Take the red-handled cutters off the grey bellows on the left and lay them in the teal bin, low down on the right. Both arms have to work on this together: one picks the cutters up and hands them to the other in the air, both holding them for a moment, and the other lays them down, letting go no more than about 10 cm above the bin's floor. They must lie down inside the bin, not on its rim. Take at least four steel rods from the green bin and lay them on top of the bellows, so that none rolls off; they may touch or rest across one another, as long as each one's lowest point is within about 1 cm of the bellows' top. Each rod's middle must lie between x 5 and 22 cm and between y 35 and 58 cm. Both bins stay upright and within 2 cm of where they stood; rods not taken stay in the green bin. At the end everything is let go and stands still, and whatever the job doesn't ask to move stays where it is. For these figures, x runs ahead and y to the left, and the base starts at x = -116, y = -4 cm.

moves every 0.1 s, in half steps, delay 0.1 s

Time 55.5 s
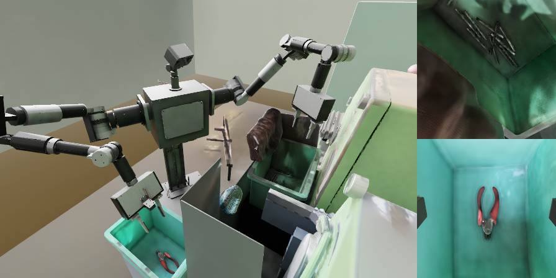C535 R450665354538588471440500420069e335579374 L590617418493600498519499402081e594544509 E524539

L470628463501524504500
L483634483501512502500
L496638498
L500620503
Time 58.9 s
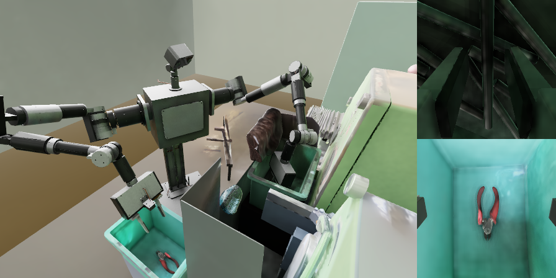C535 R450665354538588471440500420069e335579374 L575687412491600499506500400019e602566487 E524539

L500500500
L500500500
hold
hold
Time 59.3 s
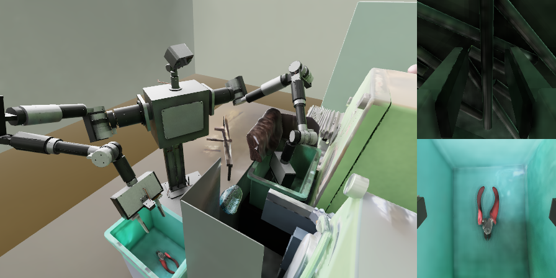C535 R450665354538588471440500420069e335579374 L575687412491600499506500400019e602566487 E524539

L500500500500500500481
L500500500500500500481
hold
hold
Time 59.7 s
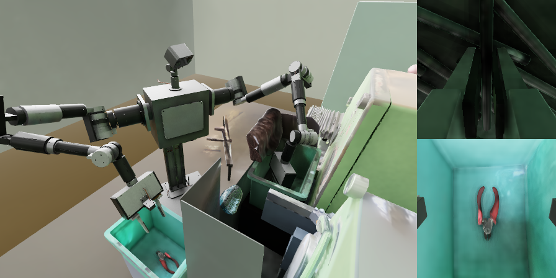C535 R450665354538588471440500420069e335579374 L575687412491600499506499400005e602566487 E524539

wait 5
L500482500
L500464500
L505446496
L509432493
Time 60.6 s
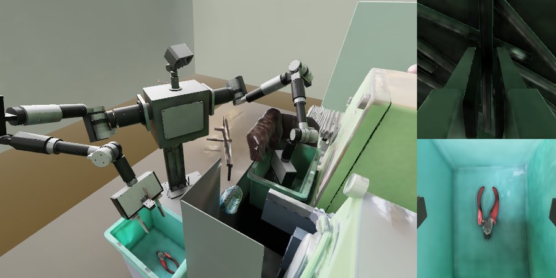C535 R450665354538588471440500420069e335579374 L576683413491600500506500400005e601564488 E524539

L514426489
L518424488
L515442490
L509460493
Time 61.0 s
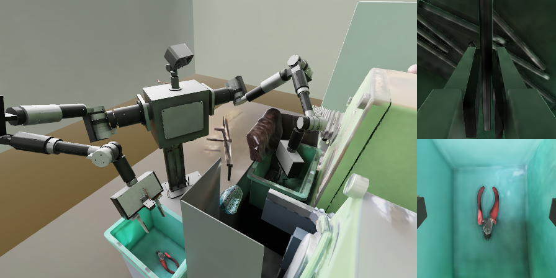C535 R450665354538588471440500420069e335579374 L580669411492600500507500400005e601560492 E524539

L505480496
L500496500
hold
hold
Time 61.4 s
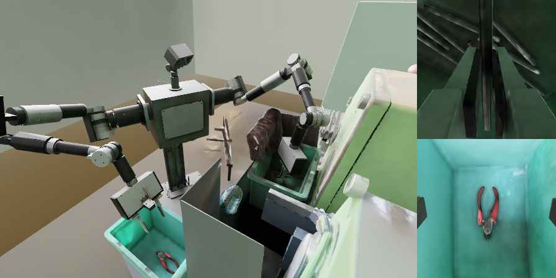C535 R450665354538588471440500420069e335579374 L580666410491600500507500400005e600559493 E524539

L500478500
L500456500
L503420500
L507392505500498500496
L518374519499490498496
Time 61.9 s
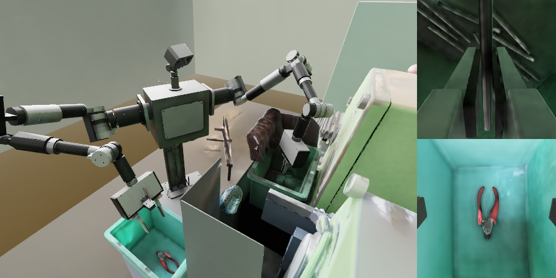C535 R450665354538588471440500420069e335579374 L581650411491600500508501400005e599554498 E524539

L526374533499486498496
L530370540497484500496
L533370545497480500496
L543382553499480498496
